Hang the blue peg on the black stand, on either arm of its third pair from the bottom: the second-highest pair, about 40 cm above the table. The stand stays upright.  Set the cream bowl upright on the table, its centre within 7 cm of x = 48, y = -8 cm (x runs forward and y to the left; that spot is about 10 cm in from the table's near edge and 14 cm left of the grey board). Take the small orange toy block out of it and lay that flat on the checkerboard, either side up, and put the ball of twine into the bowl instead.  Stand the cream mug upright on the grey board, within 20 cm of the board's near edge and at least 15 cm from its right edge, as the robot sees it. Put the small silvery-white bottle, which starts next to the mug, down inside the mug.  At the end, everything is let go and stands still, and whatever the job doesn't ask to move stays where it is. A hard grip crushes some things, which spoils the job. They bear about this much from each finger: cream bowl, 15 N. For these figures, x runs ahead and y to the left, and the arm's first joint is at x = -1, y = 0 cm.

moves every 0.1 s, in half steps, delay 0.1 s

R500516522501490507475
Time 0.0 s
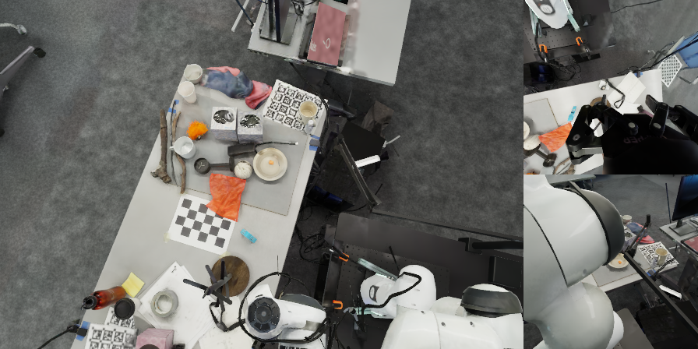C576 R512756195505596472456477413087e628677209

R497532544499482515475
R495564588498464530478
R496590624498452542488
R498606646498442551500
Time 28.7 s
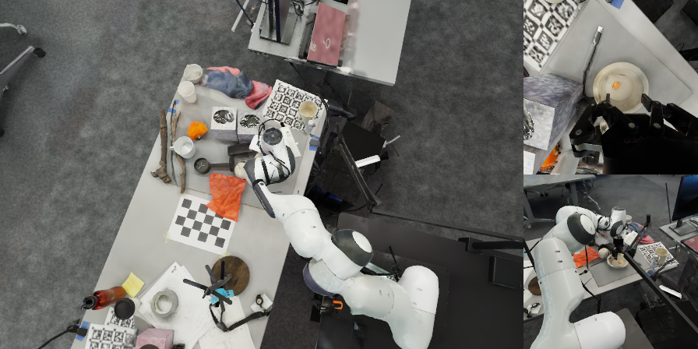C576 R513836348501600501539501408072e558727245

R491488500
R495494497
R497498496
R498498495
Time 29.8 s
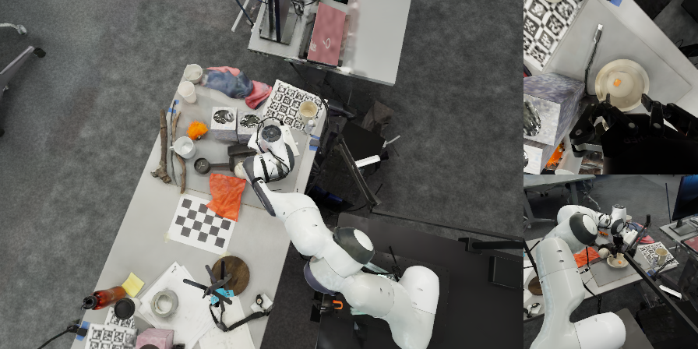C576 R511835348500600500537500407072e559727246

R502500496
R504502497
R504502497
R504526500
R507548504
R507568508
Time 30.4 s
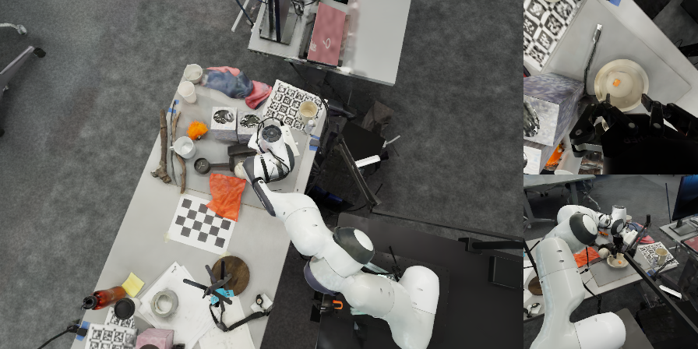C576 R512836347501600499536499407072e559728246

R505582516
R503586524
R498586526e494552529
R493578526505498503500e495550527
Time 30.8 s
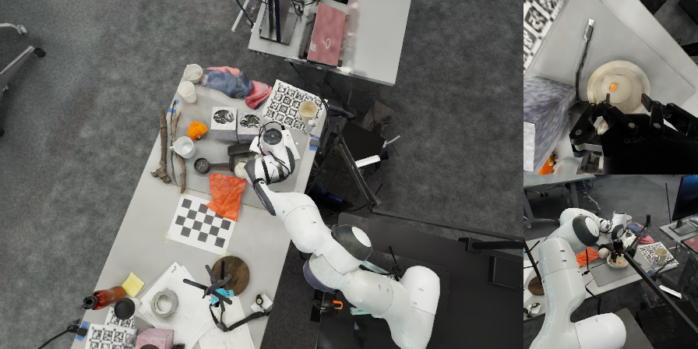C576 R514844346501600497536497407072e559730248

R491568527505498503500
R491548529506498501500
R490532531508498502500
R489522530508498502500
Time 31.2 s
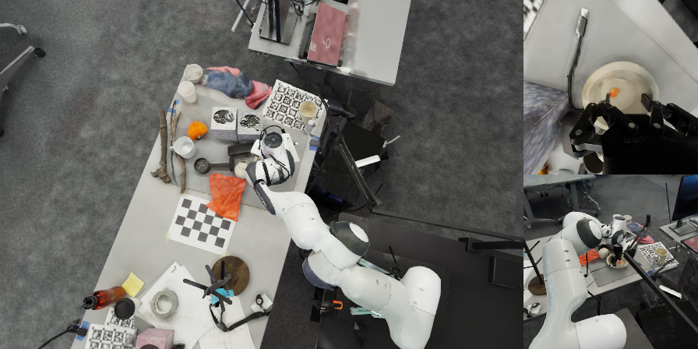C576 R514852345501600497535497407072e559733250

R489518530508498502500
R490518528506498501500
R490518528506498501500
R493518526
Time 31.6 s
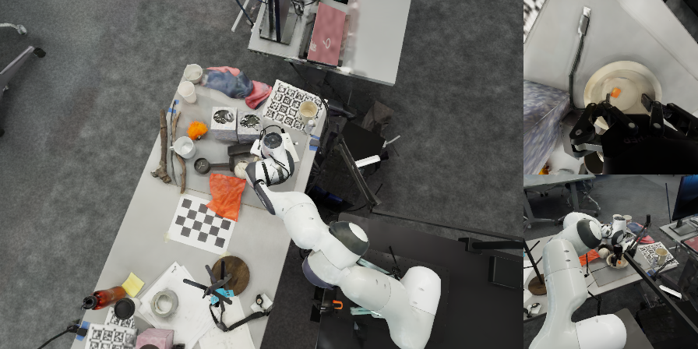C576 R513852346501600498536498407072e558734250

R495516518
R496510512
R495502504
R497496501
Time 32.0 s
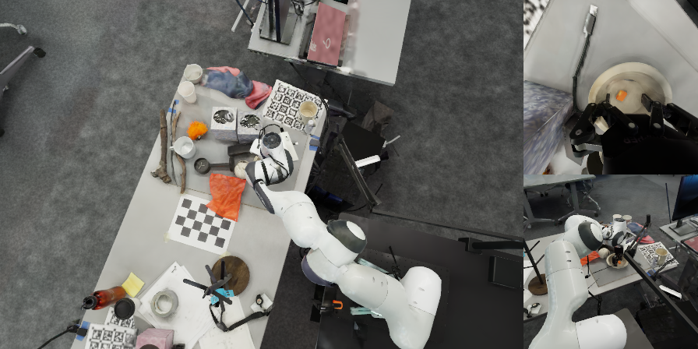C576 R513855349501600500536499407072e558737252

R498492499
R501492498
R505494496
R504496493
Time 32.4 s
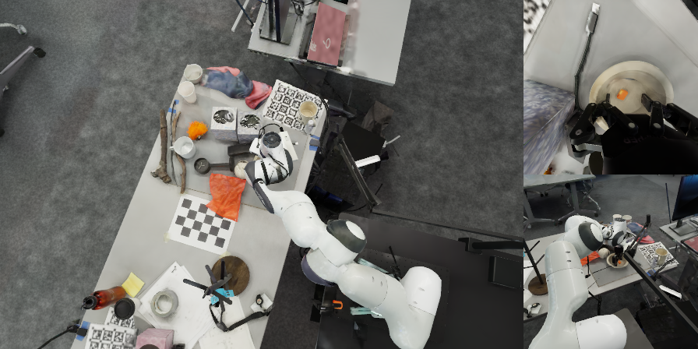C576 R512854350500600500536500407072e558738252

R504498493
R504498493
R504498493
R504498493
R511498470498504499500
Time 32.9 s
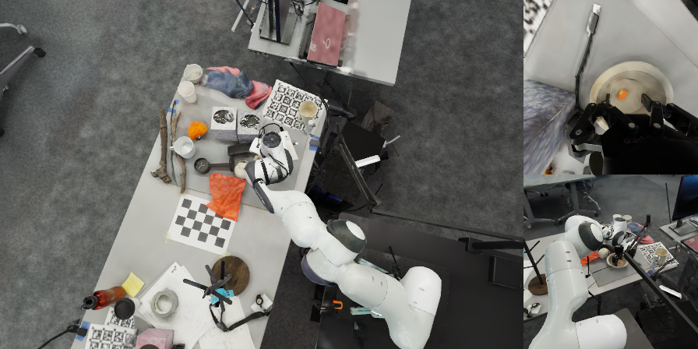C576 R512854350500600500536500407072e558737251

R521498448497508501500
R527498419497514501500
R529492398499518502500
R525488384502520501500
